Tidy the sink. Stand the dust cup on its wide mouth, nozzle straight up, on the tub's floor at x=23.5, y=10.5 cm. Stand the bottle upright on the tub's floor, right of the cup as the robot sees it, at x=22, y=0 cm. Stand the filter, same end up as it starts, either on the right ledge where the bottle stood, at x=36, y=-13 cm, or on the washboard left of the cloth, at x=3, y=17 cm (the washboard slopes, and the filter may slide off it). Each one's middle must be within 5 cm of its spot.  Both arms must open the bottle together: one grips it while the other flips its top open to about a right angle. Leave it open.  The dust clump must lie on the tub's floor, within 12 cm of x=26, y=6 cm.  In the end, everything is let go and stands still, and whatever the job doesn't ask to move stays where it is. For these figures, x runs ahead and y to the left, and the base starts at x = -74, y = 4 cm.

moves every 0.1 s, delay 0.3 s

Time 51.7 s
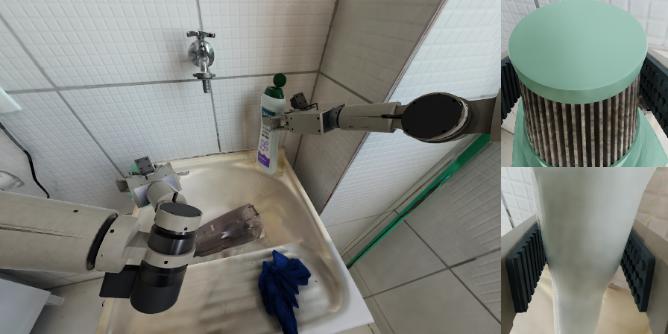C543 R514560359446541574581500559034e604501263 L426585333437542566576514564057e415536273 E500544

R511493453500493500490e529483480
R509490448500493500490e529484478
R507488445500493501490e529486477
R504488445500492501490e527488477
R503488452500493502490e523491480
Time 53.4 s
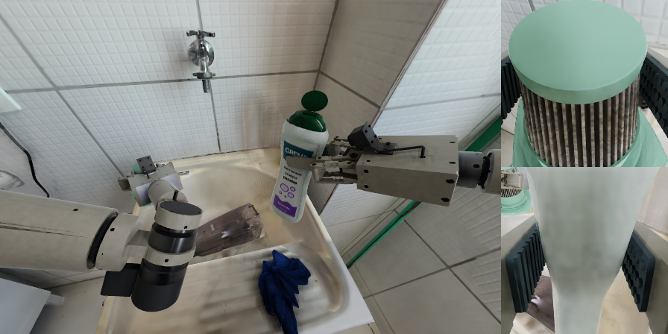C545 R520552310430541559564500577034e629488244 L428585333440544567578514561057e415536271 E500544

L569492521498526496490e504494498
L564488516499524497490e503495498
L552487511500520498490e503496498
L531490506501512499490e501497499
L510496502501504500490e501499499
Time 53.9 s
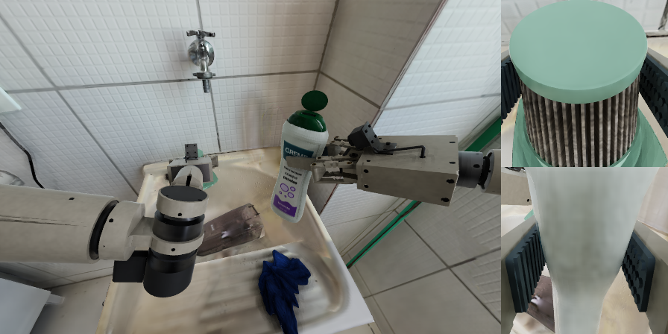C545 R520552310430541559564500576034e629488244 L458586344474553581596510524057e417534270 E500544

L502499500
hold
hold
hold
L503500501e501500500
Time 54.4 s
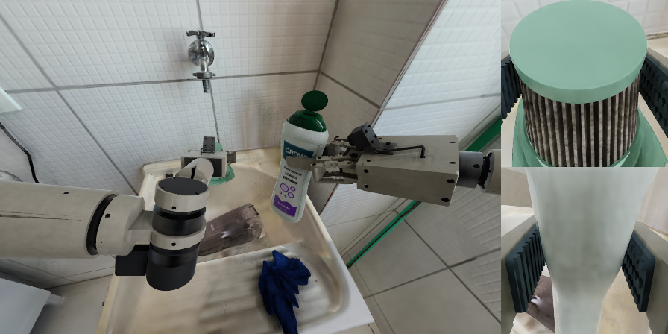C545 R520552310430541559564500576034e629488244 L473582348491552585600508505057e417533269 E500544

L510503504499503499490e501502500
L519507507498508497490e498505502
L526508510499510496490e498508502
L533509512499512496490e500510502
L537509512499515496490e500512502
L540507512500517495490e498513502
L540505512502517495490e499514502
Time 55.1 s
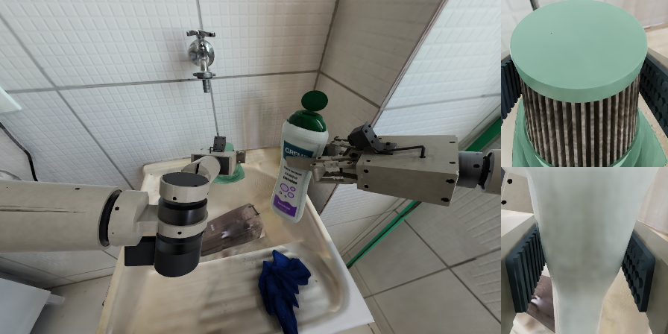C545 R520552310430541559564500576034e629488244 L483585351505554584600503492057e417536270 E500544

L539503510503517496490e500515501
L536501507503517496490e499514501
L533499504504516496490e499513501
L527498502505514497490e499513501
L523498501504513497490e499512500
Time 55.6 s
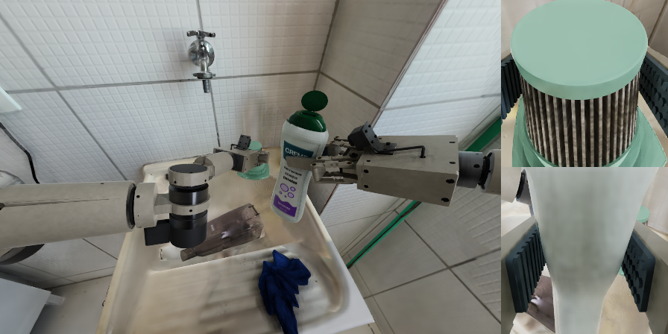C543 R521552312431541559565500576034e629488244 L507588359537550578591496459058e417544273 E500544

L518498500504511498490e499509500
L512498499503508499490e500506500
L506499499502504500490e500504500
L502499500e500501500
hold
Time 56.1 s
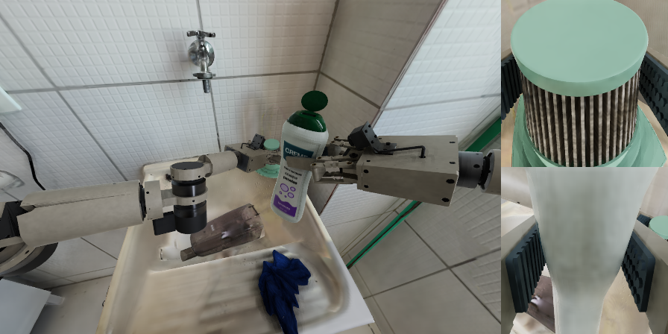C543 R521552312431541559565500576034e629488244 L520587359559542569578495437058e417550273 E500544

hold
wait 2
L502504504
L503508508
L502507507
L502507506
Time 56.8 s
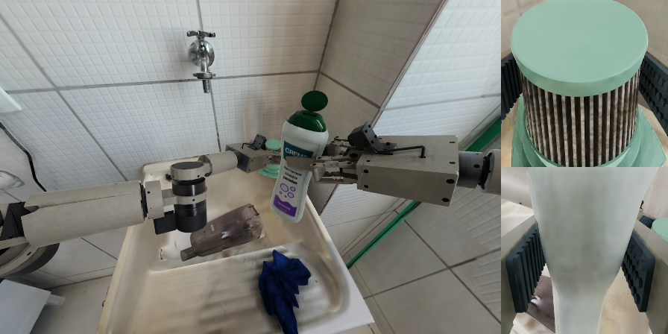C543 R521552312431541559565500576034e629488244 L521587360560541569576496435058e417551273 E500544

L503510506
L501509503
L500507500
L500503500500500499519
L500500500500500499519
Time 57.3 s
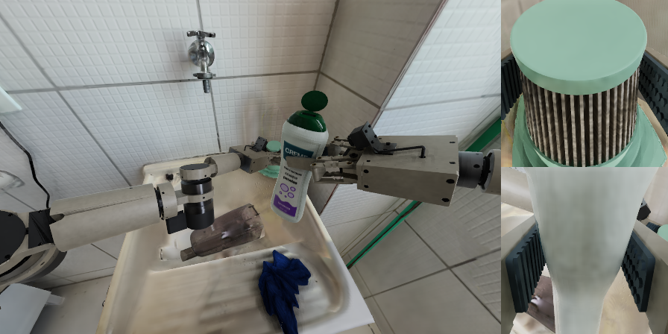C543 R521552312431541559565500576034e629488244 L522592363560541569576496435058e422553271 E500544

L500500500500500500516
L500500500500500500505
hold
hold
hold
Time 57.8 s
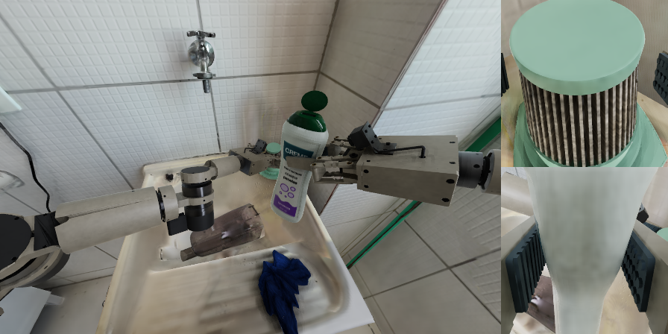C543 R521552312431541559565500576034e629488244 L522593363560540569576496435075e421555271 E500544

L499494498
L497489496
L496487495
L497489496
L497489497
L496488496
L496487496
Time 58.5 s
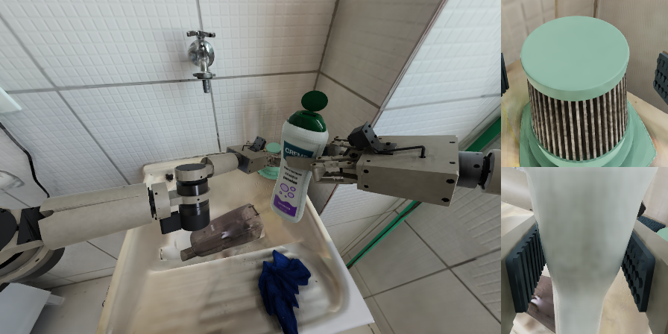C543 R521552312431541559565500576034e629488244 L521589362560540569576496435075e418553273 E500544

L497490497e494488502
L497490496
L495487496
L496486496
L497490496
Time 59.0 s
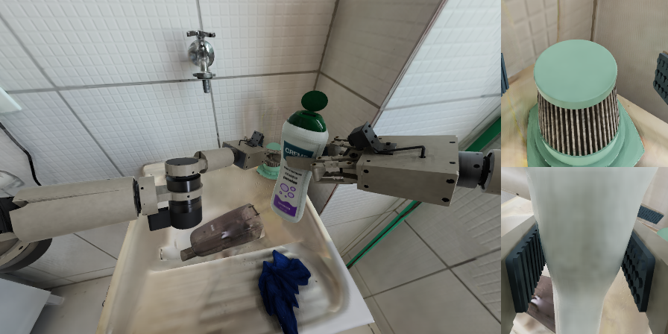C543 R521552312431541559565500576034e629488244 L519584360561540569576495435075e414548274 E500544

L499495498
hold
hold
hold
L497499502499498500500e500497500
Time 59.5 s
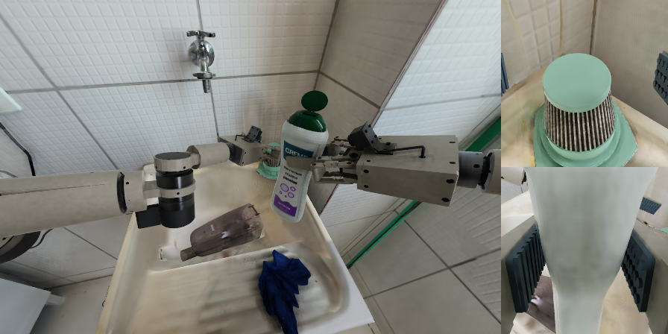C543 R521552312431541559565500576034e629488244 L518579358560540569576496435075e411544275 E500544

L489498505496494499500e500496500
L479497507493489498500e498495500
L471499505490485499500e498494500
L468502500487484499500e498493500
L468506493486485500500e497493500
L469508487486487501500e497493500
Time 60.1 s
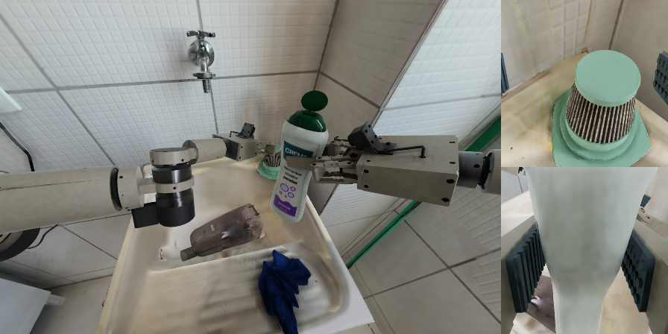C543 R521552312431541559565500576034e629488244 L510579360552546572584489447075e411543274 E500544

L473509483487489502500e497494500
L480507484490492502500e498496500
L489504489494496501500e498497500
L497500497e499498500
L499499500
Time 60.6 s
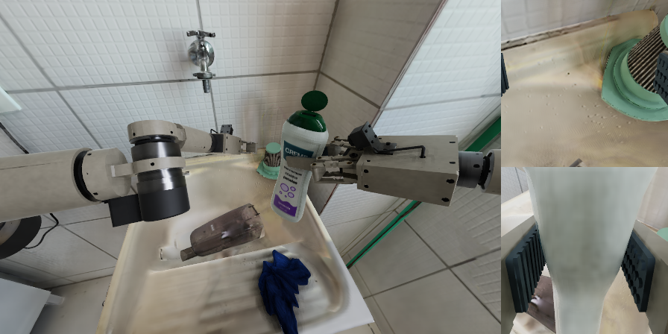C543 R521552312431541559565500576034e629488244 L493584355531565569595481475075e410539274 E500544

hold
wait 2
L485502504498497501500e496499501
L447510511493490505500e486498502
L407518511486483510500e475498503
L388522499480481511500e469498503
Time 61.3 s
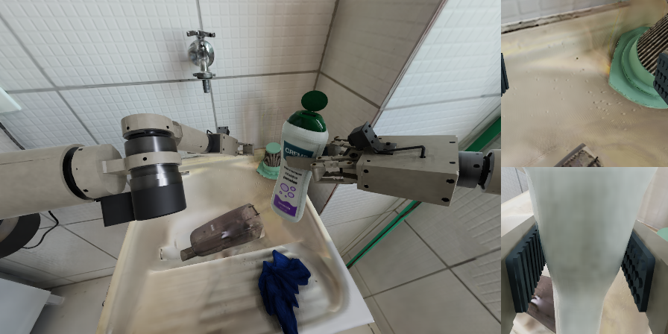C543 R521552312431541559565500576034e629488244 L490585353529568567596481479075e408539275 E500544

L393521484478483509500e466497502
L413516476479487506500e470498500
L448509481486493503500e481499499
L481503493495498501500e492499499
L497499499
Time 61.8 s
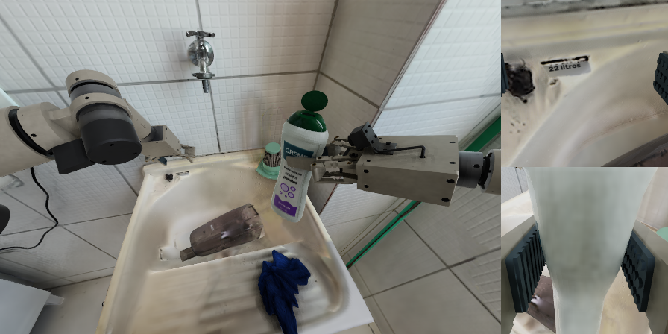C543 R521552312431541559565500576034e629488244 L439595351497590544599497512075e395538276 E500544

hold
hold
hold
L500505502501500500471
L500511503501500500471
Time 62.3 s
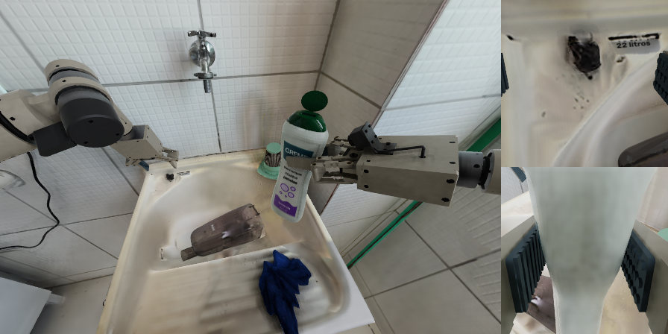C543 R521552312431541559565500576034e629488244 L430597348494593536599500515075e391537276 E500544

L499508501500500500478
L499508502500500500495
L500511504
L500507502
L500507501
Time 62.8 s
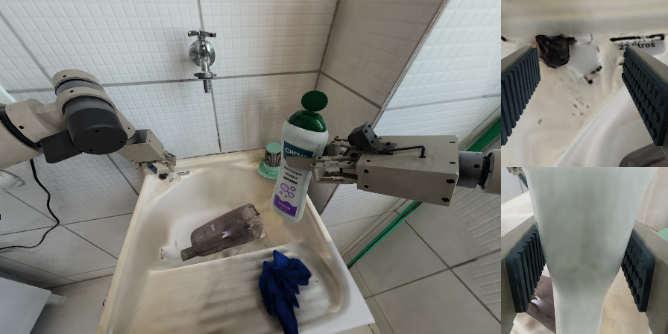C543 R521552312431541559565500576034e629488244 L430600349494593537599500515047e390540276 E500544

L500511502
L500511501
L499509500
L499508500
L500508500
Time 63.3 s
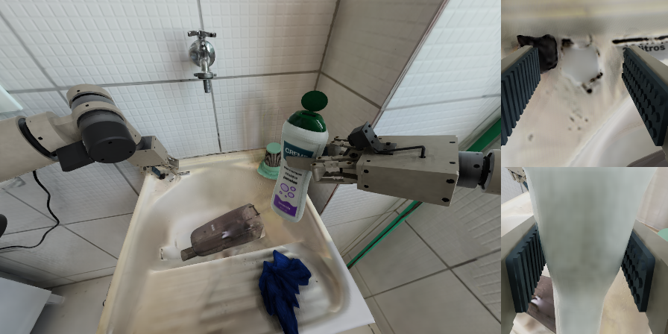C543 R521552312431541559565500576034e629488244 L430606350494593537599500515047e391543276 E500544

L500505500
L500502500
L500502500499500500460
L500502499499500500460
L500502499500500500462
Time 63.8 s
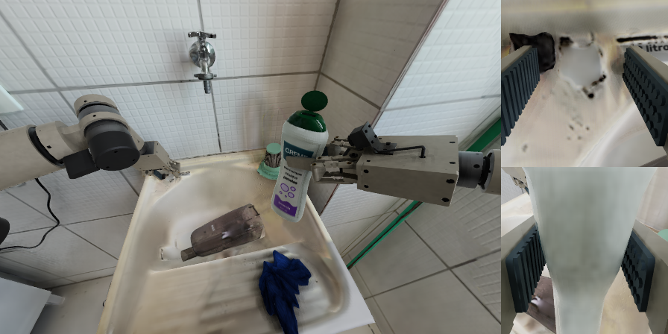C543 R521552312431541559565500576034e629488244 L430609351494592538599500515047e390545276 E500544

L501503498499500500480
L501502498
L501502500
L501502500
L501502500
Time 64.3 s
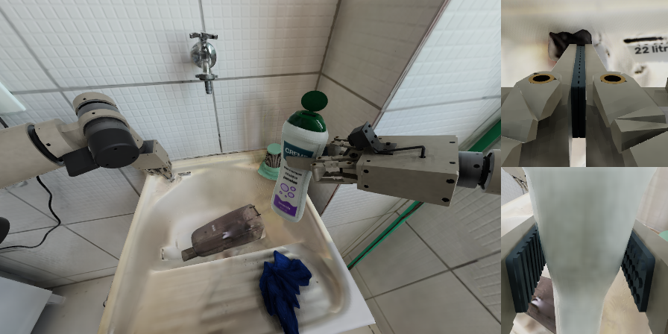C544 R520552313430541559564500577034e629488247 L429608351494593537599500517000e390544276 E500544

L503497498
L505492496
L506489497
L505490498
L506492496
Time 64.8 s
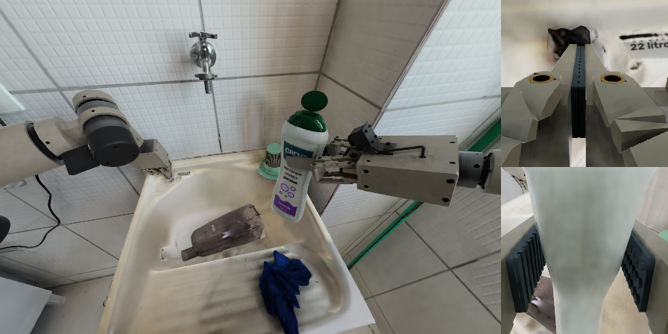C543 R521552312431541559565500576034e629488244 L430607350494593537599500515000e391543276 E500544

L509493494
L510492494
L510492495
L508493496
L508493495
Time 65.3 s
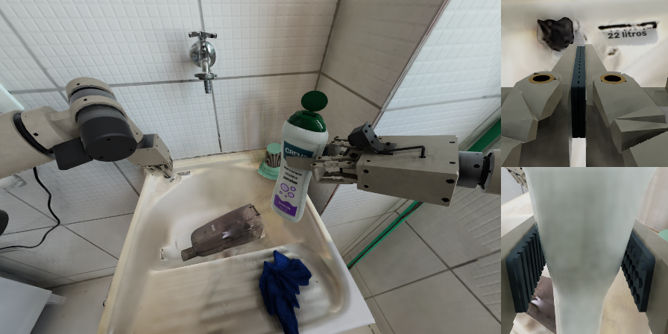C543 R521552312431541559565500576034e629488244 L434602347494593537599500515000e393540276 E500544

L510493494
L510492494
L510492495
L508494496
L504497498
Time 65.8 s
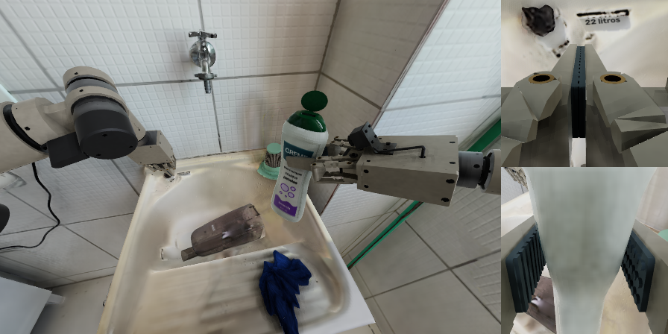C543 R521552312431541559565500576034e629488244 L438597344494593537599500515000e396537276 E500544

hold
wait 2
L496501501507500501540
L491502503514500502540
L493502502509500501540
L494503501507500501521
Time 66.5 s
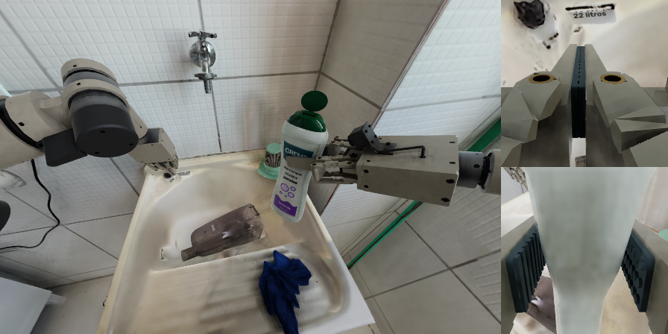C543 R521552312431541559565500576034e629488244 L441595343494592539599500515004e396536276 E500544

L493502502511500502507
L493503501509500501500
L493503501508500501500
L493502502509500502500
L494502501508500501500
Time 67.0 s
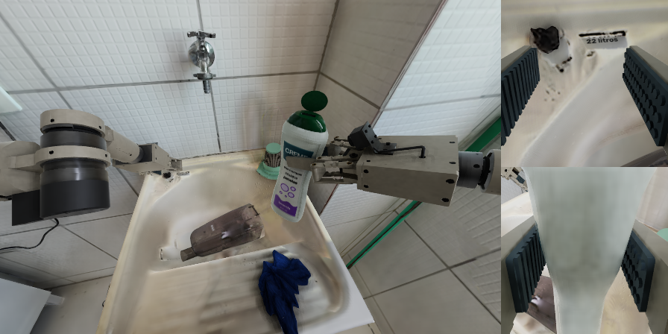C543 R521552312431541559565500576034e629488244 L437596344491582557599500516047e385540276 E500544

L495502501507500501500
L495502501506500501500
L496502501505500501500
L496502501505500501500
L496502500505500501500
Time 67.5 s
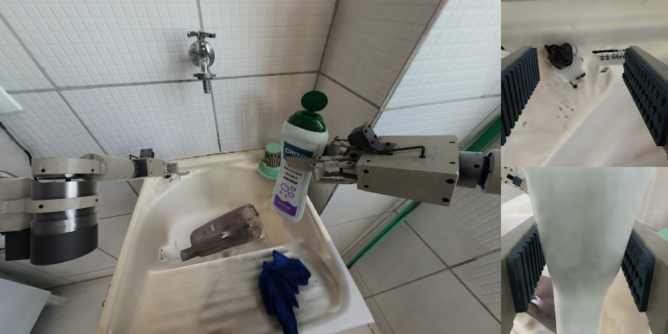C543 R521552312431541559565500576034e629488244 L434596345490572569599499515047e380544275 E500544

L497502500504500501500
L497502501504500501500
L498501501503500500500
L498501500502500500500
L498501500503500501500
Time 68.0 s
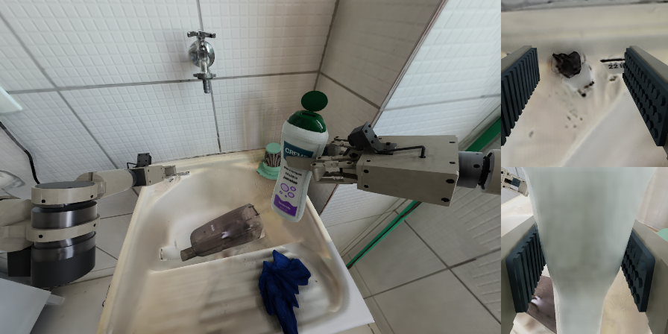C543 R521552312431541559565500576034e629488244 L432597346489564576599500515047e378547275 E500544

L498502500503500501500
L497502500503500500500
L497501500503500500500
L498501500503500501500
L498502501503500501500
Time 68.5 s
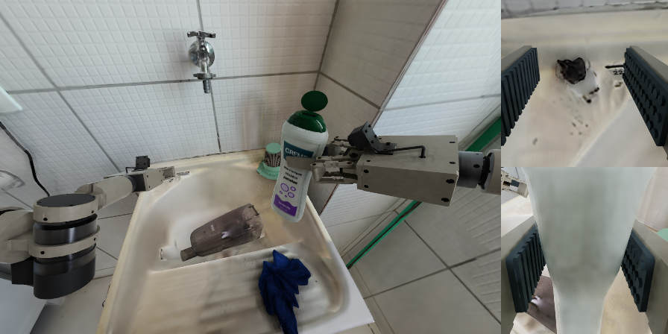C543 R521552312431541559565500576034e629488244 L430597346488560579599500515047e377550275 E500544

L498502501502500500500
L498501500502500500500
L497501500503500500500
L498502500e499510499
Le501508500
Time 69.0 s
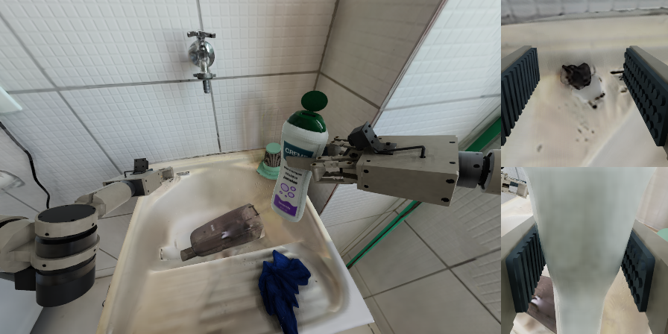C543 R521552312431541559565500576034e629488244 L429597346488555583599499515047e376552274 E500544

hold
hold
hold
L499505503
L498510507
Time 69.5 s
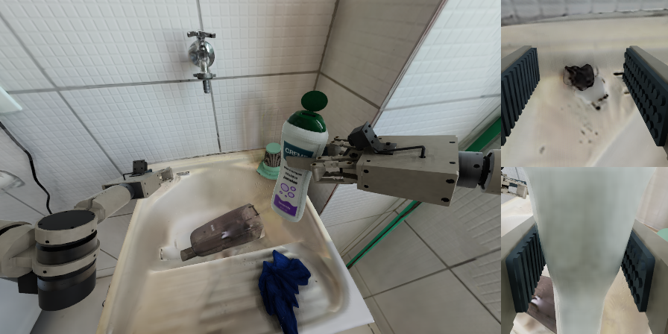C543 R521552312431541559565500576034e629488244 L429597346488553584599499515047e375555274 E500544

L499507505
L499507504
L498511507
L498508504
L498507504
L499510507
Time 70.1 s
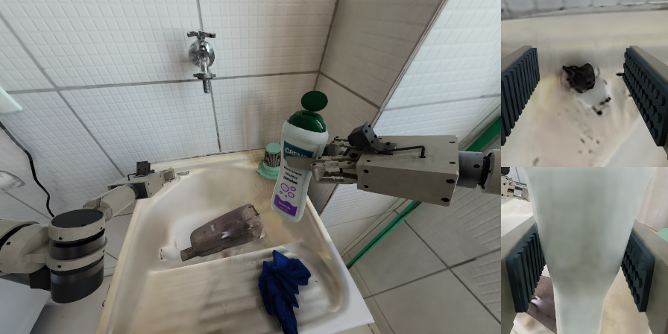C543 R521552312431541559565500576034e629488244 L428600349488553584599499515047e375556274 E500544

L499507504
L499507503
L499509504
L499509503
L499509503
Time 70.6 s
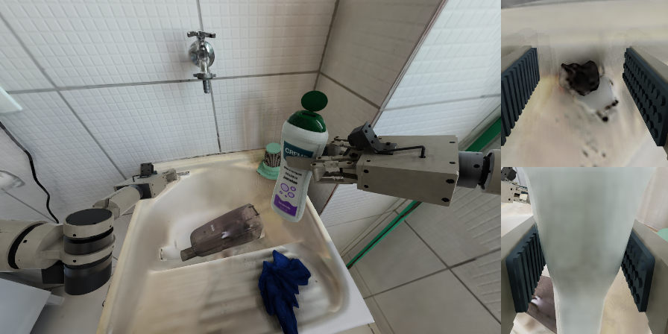C543 R521552312431541559565500576034e629488244 L428605352488553584599499515047e375558273 E500544

L499505501
hold
L500501500500500500460
L500501500500500500460
L500501499500499500463
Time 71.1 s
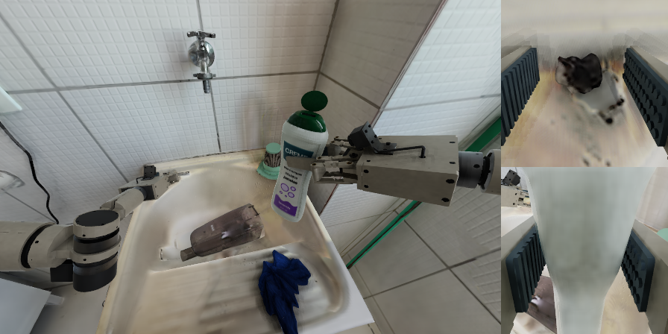C543 R521552312431541559565500576034e629488245 L427608353488553584599499515048e375560273 E500544

L500501500500499500481
L501501499500500500485
L502501500500501500486
L502501500500501499487
L501501500500500500487
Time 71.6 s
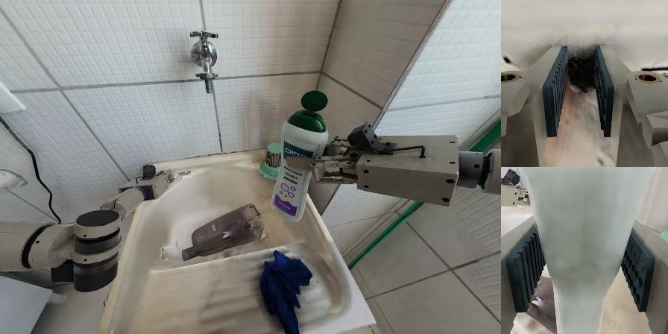C544 R520552313430541558564500577034e629488247 L426608353486553584599500517015e375560273 E500544

L502496498
L504491495499500499490
L504490496
L507491496497501500490
L510491495494501499490
